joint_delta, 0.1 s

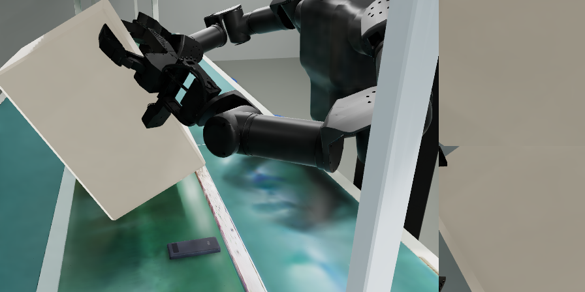R joints -55 -69 68 -102 101 36 -18, 553 -159 472, 52 71 48, -78 62 -7, 108. L joints -56 58 -67 -104 -117 36 7, 549 81 463, 44 -71 54, 78 61 16, 108. Camera 562 998 566, -22 -90 -38, -97 24 0

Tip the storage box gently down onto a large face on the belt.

R502490500457514510495500 L500506498461486508507500
